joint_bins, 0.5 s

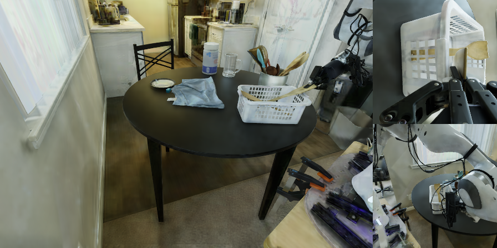R joints -24 37 -39 -109 55 78 -56, 379 -280 140, 24 84 -50, 37 40 84, 5. Camera 74 645 469, 66 -50 -56, -60 -80 1

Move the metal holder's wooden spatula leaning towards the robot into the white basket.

126 129 129 130 127 127 128 163
